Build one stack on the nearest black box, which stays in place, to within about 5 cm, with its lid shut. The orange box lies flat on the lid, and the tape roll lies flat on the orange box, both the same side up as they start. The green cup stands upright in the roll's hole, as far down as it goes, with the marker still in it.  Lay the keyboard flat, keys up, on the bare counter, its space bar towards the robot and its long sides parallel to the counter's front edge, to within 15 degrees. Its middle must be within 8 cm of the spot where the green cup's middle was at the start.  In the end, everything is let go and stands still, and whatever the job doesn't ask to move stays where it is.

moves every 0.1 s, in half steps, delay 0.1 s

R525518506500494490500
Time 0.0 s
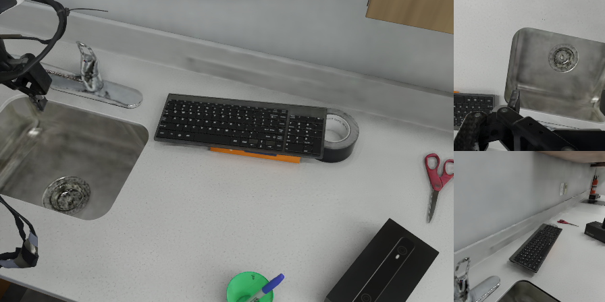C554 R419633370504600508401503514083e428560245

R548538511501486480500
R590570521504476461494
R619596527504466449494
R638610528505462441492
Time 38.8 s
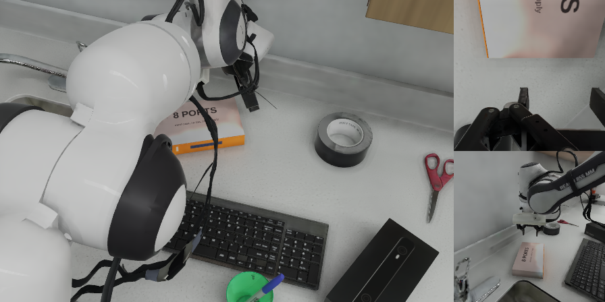C554 R515688425526596507482498598066e464593310

R496506484493504505500
R495508482493504505500
R498506486495504505500
R499504492
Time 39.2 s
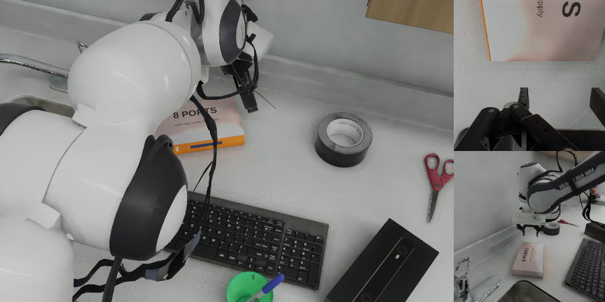C554 R515688424525597505483500599066e464594310

R499502496
hold
hold
hold
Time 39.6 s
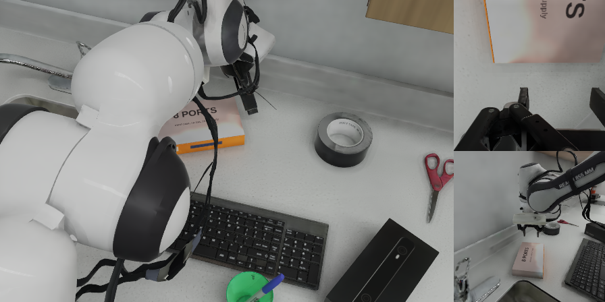C554 R515689424524597504484500599066e465594311

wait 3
R502520500
R504542499
R504560501
R507570503
R495554507504494497500
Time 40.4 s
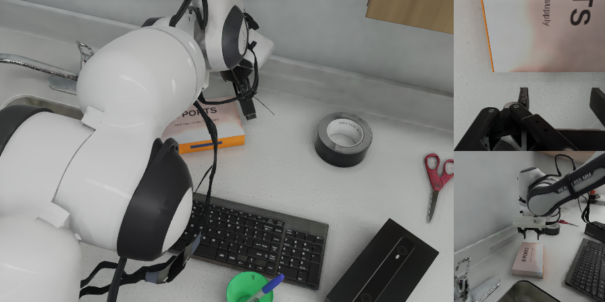C554 R514694423522597502485502599066e465596312

R483536509503490495500
R471516508503486493500
R461504508503482493500
R446498506503476493500
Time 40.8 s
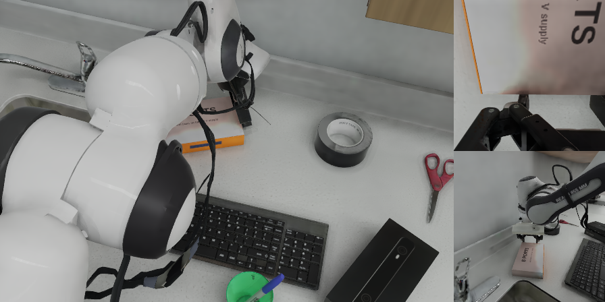C554 R511701424521598503482501598066e465598313

R436496504503470493500
R431494498501466494500
R436490491501466494500
R446490488501470494500
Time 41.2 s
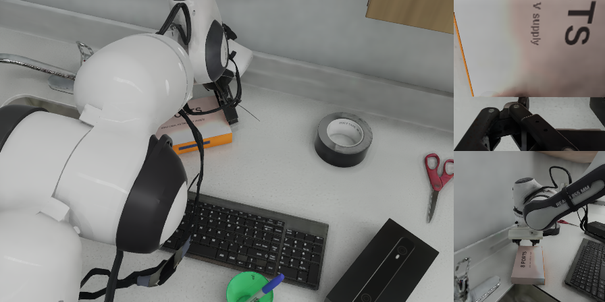C554 R502702427521598506473500596066e463597313

R465490485501476494500
R473490482501478494500
R477490483501480494500
R477492483501480494500
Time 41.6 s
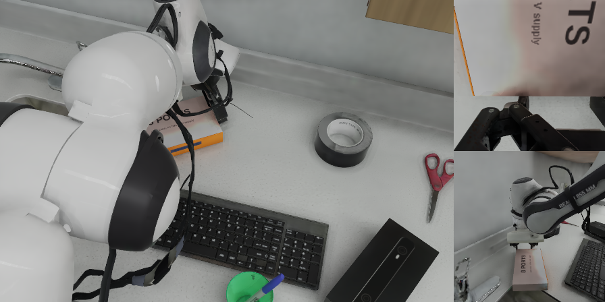C554 R496701428521598508465500594066e462595313

R477492483501480496500
R478492485501482496500
R478492485501482494500
R478492485501482494500
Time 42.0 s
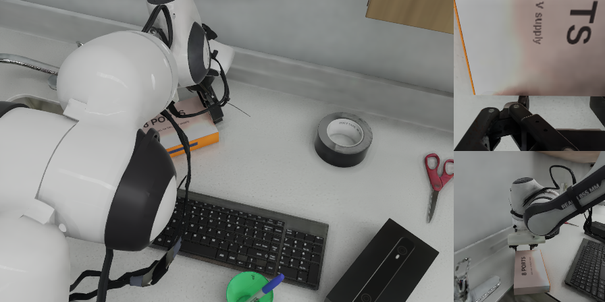C554 R493701427520598509460500592066e461593312

R483492484501484494500
R490492485501486494500
R494492487501488494500
R496494486501490494500
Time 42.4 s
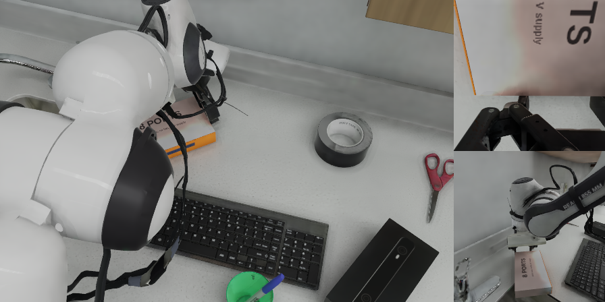C554 R490701427520598510458500591066e460593311

R498494486501490496500
R498494488501490496500
R498494486501492496500
R502496488499494496500
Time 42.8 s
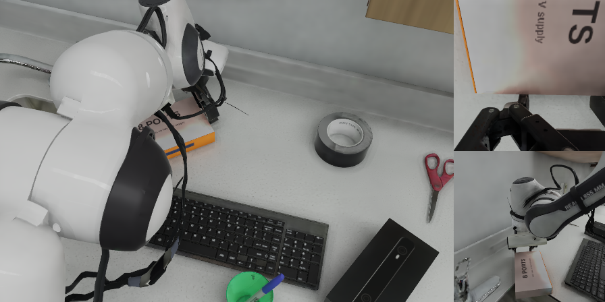C554 R490701427520597511455500589066e460592311

R504498489
R505500493
hold
R503502504
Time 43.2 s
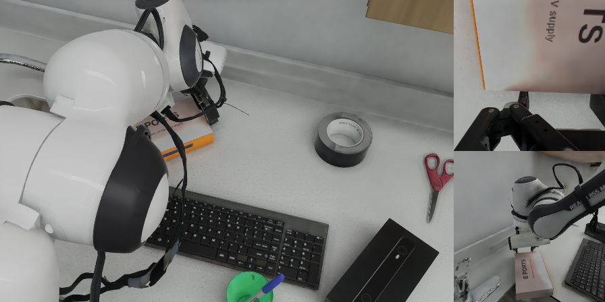C554 R490700425521597511453501588066e459590310

R501502506
R501502506
R501502506
R501500506
R499500506
R499500506
R501502506
R501502506
R501502506
R501502504
R501504504
R500504502
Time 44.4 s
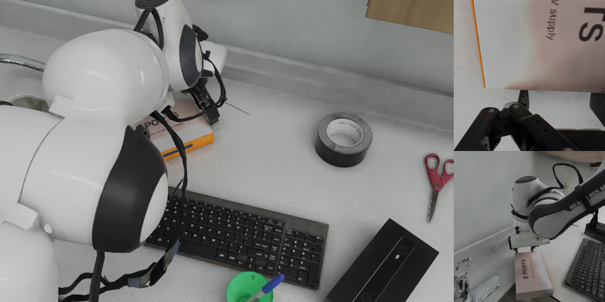C554 R490700425522597511453501588066e459590310

R500504502
hold
hold
hold
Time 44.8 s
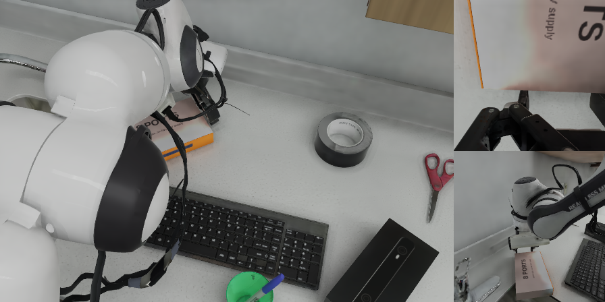C554 R490700426522597511453500588066e459590310

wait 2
R502486500
R504474499
R508454501
R512438500
R505426491497492494500
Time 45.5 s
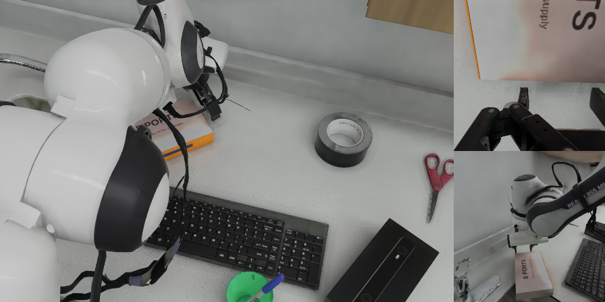C554 R492697427522597512453500588066e459590310

R494420485495484491500
R469438466490466475500
R448456451488450461500
R432476437485440452500
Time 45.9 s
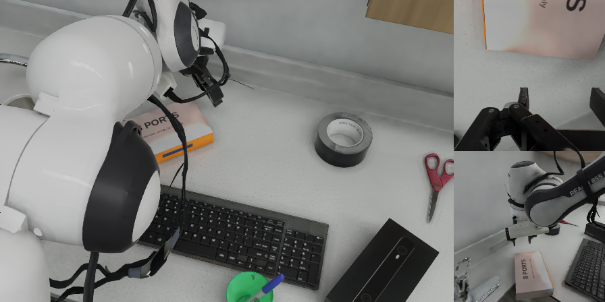C554 R491688429528595514445504583066e457587308

R427484430486436449500
R431484427488432449506
R434482425488432449506
R436480423488432449506
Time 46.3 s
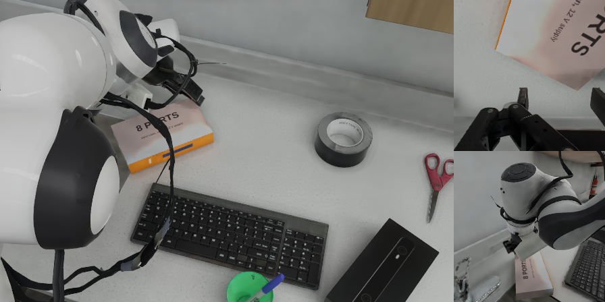C554 R480686424547586520425527560070e449580304

R434480423490434449500
R430480426491434451500
R428482426491434451500
R428482426491434451500
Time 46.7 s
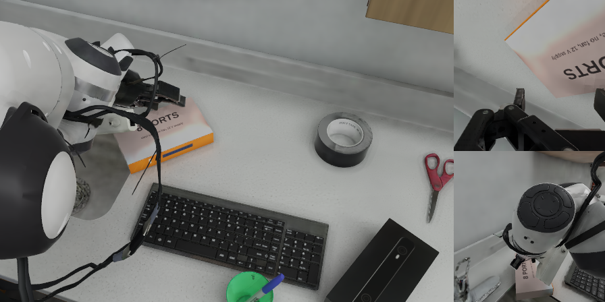C554 R470685418560572534420553529073e442574297

R429482428491434451500
R429482428491434453506
R431482427491434451506
R427494428486436449506
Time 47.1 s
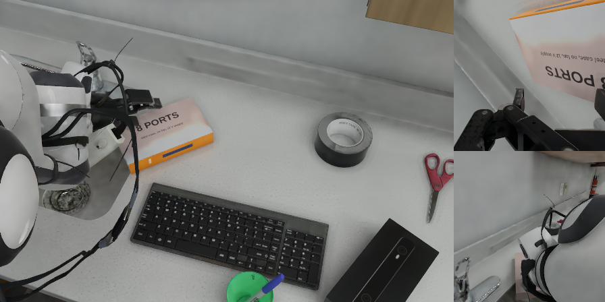C554 R459684412562558552432573499077e437570291

R423508429484438448500
R424534437481450454500
R427556446480460459500
R445560456481472468500
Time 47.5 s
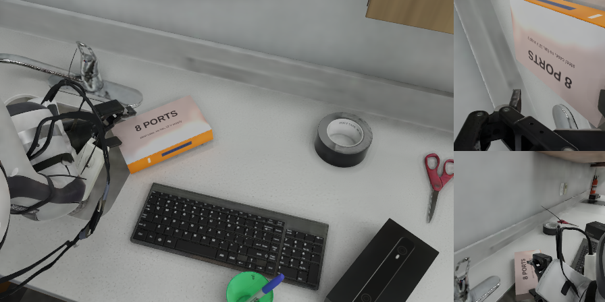C554 R448687405557548566455586476080e434568288

R458564464482480476500
R478544477487488484500
R490522487492492489500
R495506493497494492500
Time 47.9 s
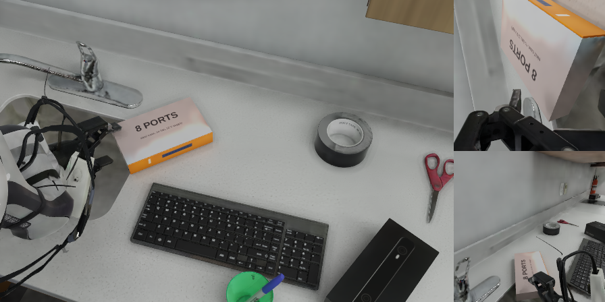C554 R442695401556548567467588466080e432570291

R495498495499496496500
R495496495
R495498495
R495498495
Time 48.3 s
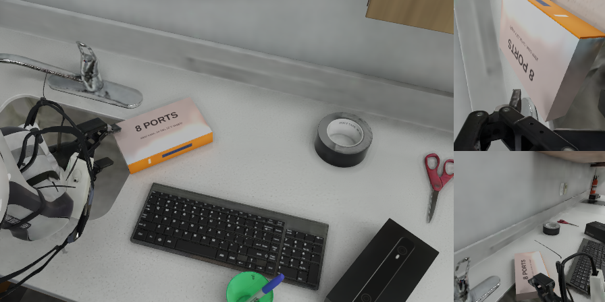C554 R441695401556547568469588465080e431570292

R499500492
R503500493
R505500493
R503498495
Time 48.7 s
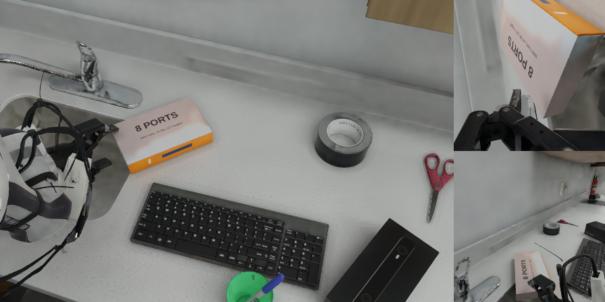C554 R441696400556547568470588464080e431570292

R502496498
R500496498
R500496500
R500496500
R500496500
hold
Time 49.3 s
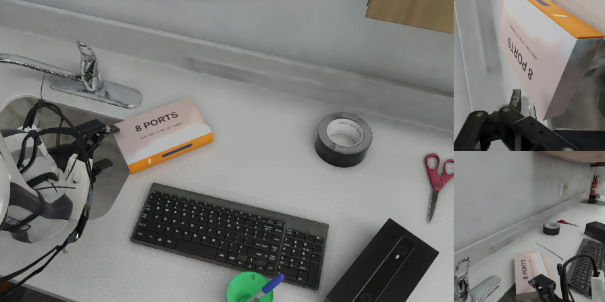C554 R441696400556547568470588464080e432570292

hold
hold
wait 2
R510518513502500498500
R518534526505500495500
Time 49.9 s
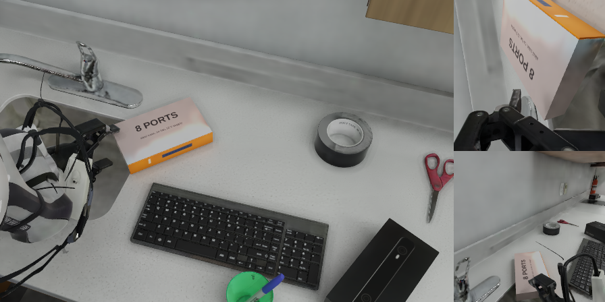C554 R441695400556547568470589464080e432570292

R530538540505500495500
R536540551
R539534561
R540528565
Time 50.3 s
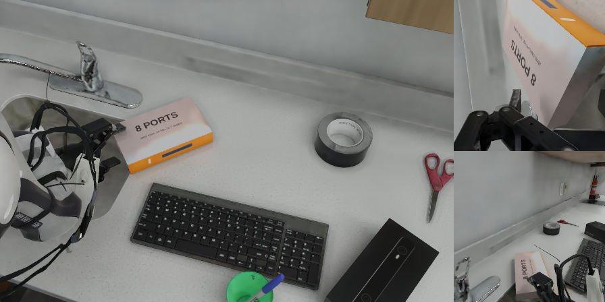C554 R445697403557544570474590465080e433572295

R531524556
R521524545
R511524533
R504522526
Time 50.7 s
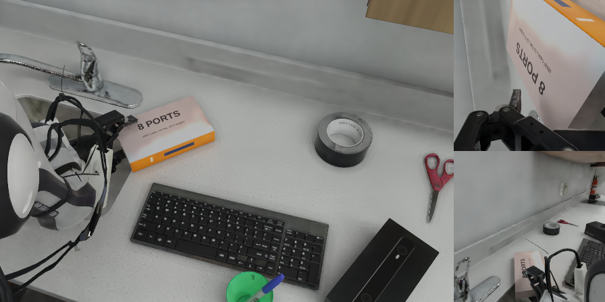C554 R450697409558542570474591467080e434574298

R501514518506500499500
R498506514515500492500
R498494510519500489494
R493488505520500487494
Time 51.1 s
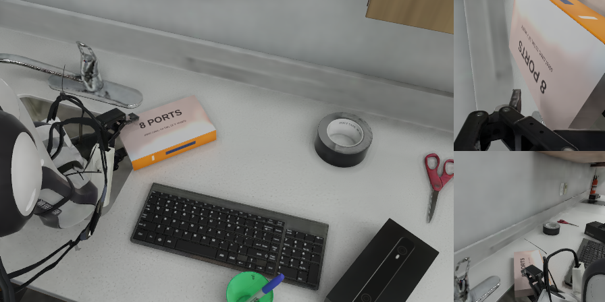C554 R451697410559539571476592469080e434575299

R488480500519500489485
R487472496519500489490
R485468494517500491481
R486462490517500491489
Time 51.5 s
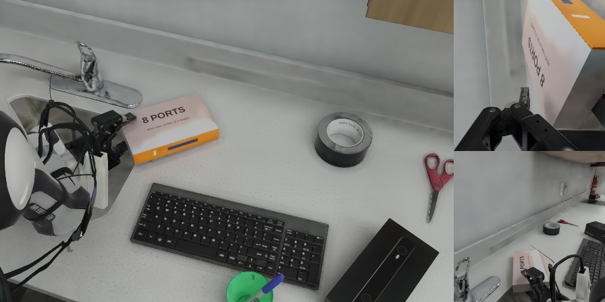C554 R450694410561529574483596476064e432576300

R489470492514500496490
R491478493510500499500
R495488497508500501500
R496492499506500501500
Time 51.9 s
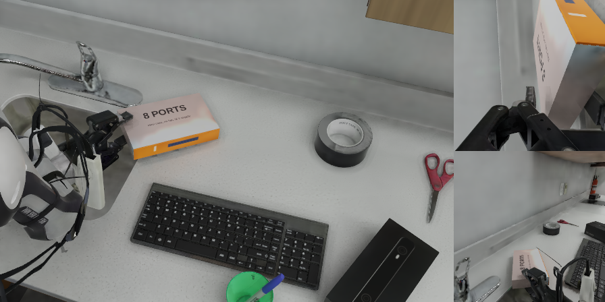C554 R449690409562524575486597480053e431575299

R496494499
R496496499
R496496499
R496498501
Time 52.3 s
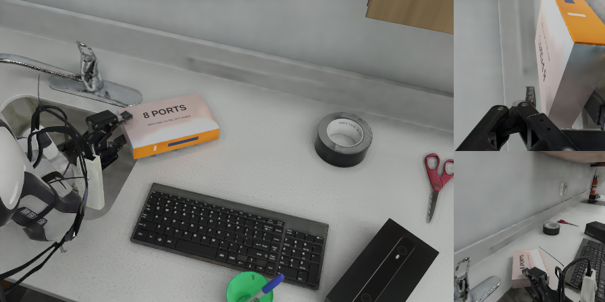C554 R448690409562523575486597482053e431575298

hold
hold
hold
hold
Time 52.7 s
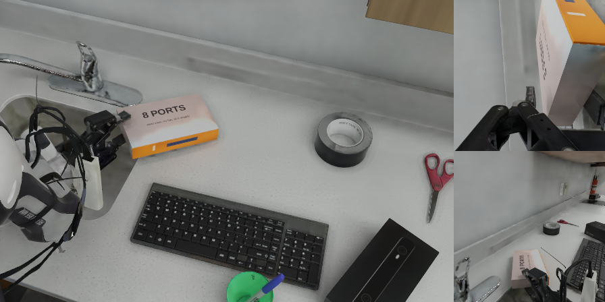C554 R448689409562522575485597483053e431575298

hold
R504516501491500507516
R503532504484500513516
R503544506476500518524
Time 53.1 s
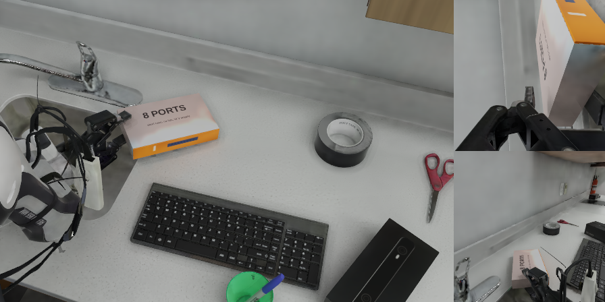C554 R448690409561524575485597482059e431575298

R503548510475500520516
R504546512478502515509
R503542510483502511500
R501536510487502506500
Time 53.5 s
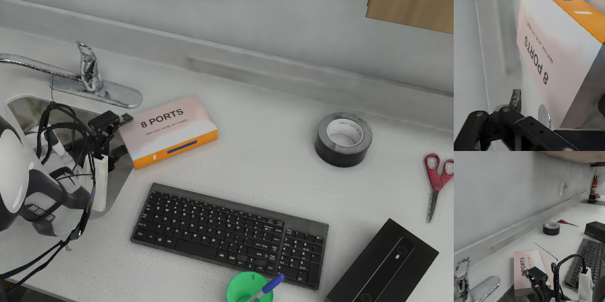C554 R449695409558534574477594475080e432575298

R499534508488502504500
R499532508488502504500
R504530514490502501500
R509528519490502501500
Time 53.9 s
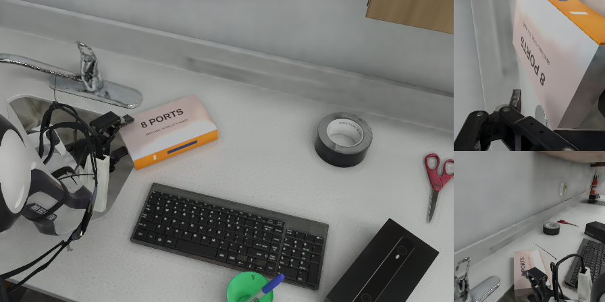C554 R449696408558535573476594474080e433575299

R511526523490502501500
R512526525490502501500
R512528527490502503500
R510528527490500503500
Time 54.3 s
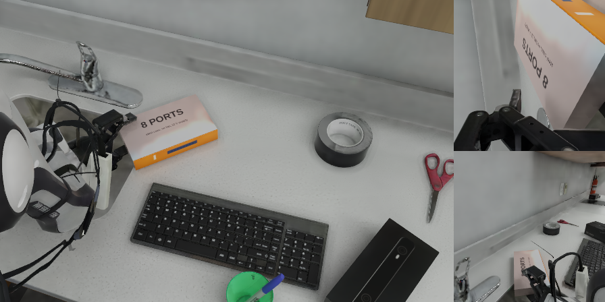C554 R450696410559535573476594474080e433575299

R508528523490500501500
R505526519490500501500
R502524516490500501500
R502524514490500501500
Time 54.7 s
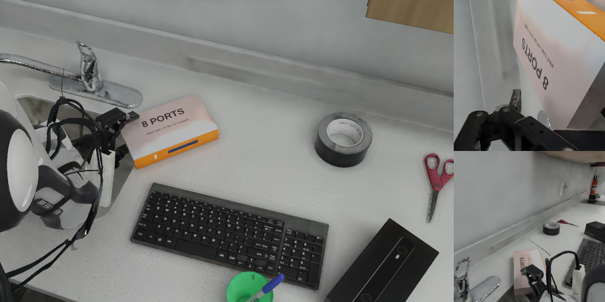C554 R451696411559536573476593474080e433576300

R502524512490500501500
R502524512490500501500
R501522510492500501500
R499518506
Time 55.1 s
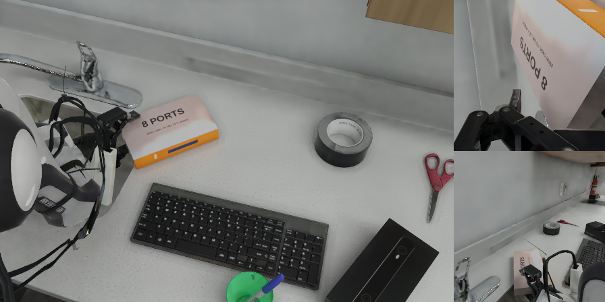C554 R451698412558537572476593471080e434577301

R496512503
R496506501
R496500499
R497496496
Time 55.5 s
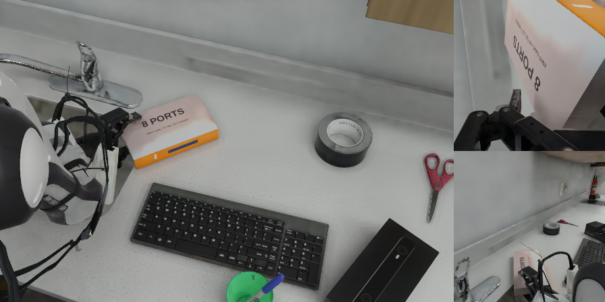C554 R451700413558539571475592470080e434578303

R499496496
R502496498
R502496498
R502496498
R502496498
R500496498
R500496498
R504494501
R509494507
R512492510
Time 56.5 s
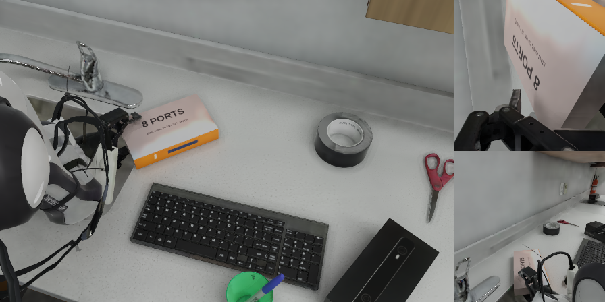C554 R451700413558539571475592470080e435578303

R512492512
R508494511
R503498510
R499500506
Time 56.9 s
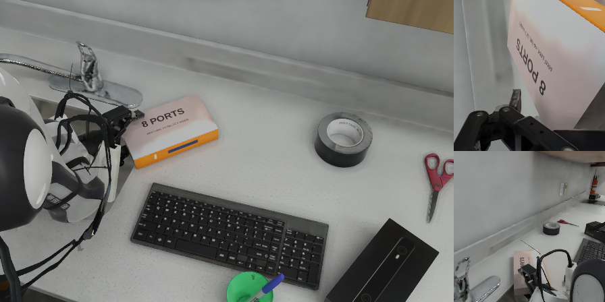C554 R453699414559539571475592470080e435578303

R499500506
R499502506
R499502506
R499502504
R501502504
hold
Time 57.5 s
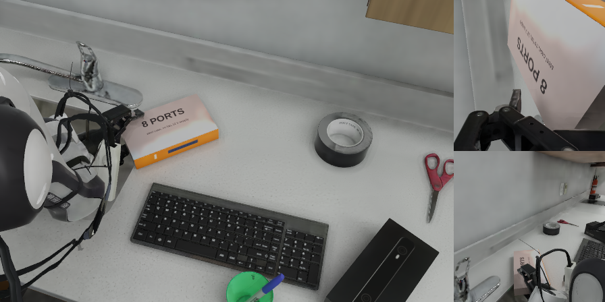C554 R453699415559539571475592470080e435578303

hold
hold
hold
hold
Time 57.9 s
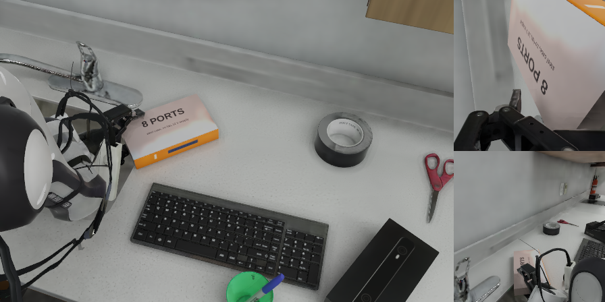C554 R453699415558539571475592470080e435578303

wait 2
R498494500506500497500
R498486500509500495500
R498474498515502490483
R497464496522502485483
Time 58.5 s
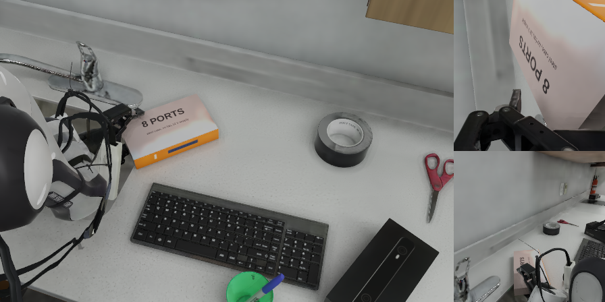C554 R453698415558538572477593470079e435578303

R495456493526502482468
R494452489528502482477
R496464488522502487485
R498474488515502494494
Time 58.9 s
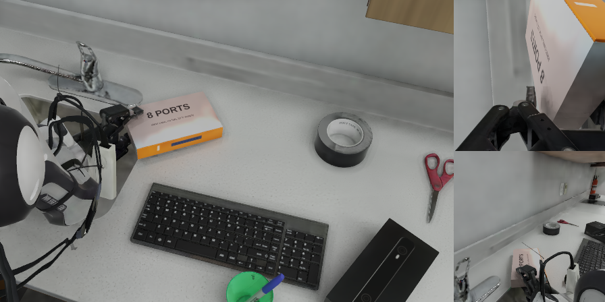C554 R453694416561527575485596478049e433578303

R500482490512502496500
R502484490510502499500
R502486490510502499500
R500486490508502499500
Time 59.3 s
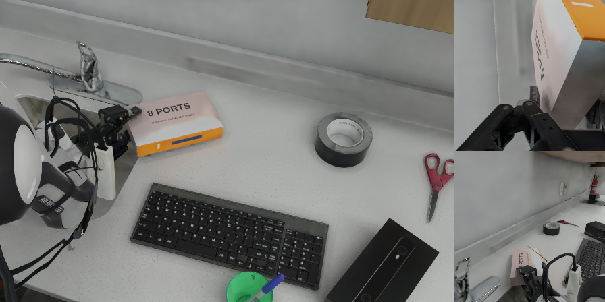C554 R452693416561524575486597481046e432578303

R501488492506500497500
R499490494
R499492496
R499494496
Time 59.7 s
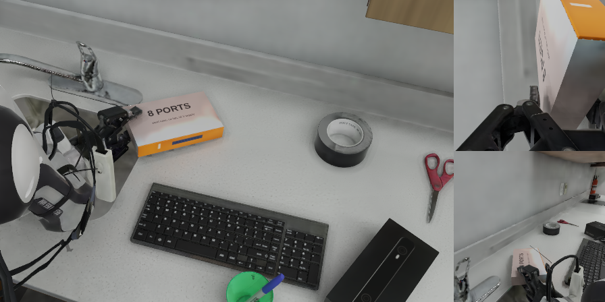C554 R453692415562521576487598484046e432578303

R500494498
R500494498
R500496498
hold
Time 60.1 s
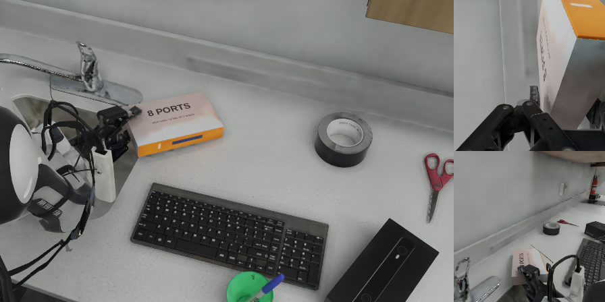C554 R453691414562520576487598484046e432578303

hold
hold
hold
hold
R500502502500500502460
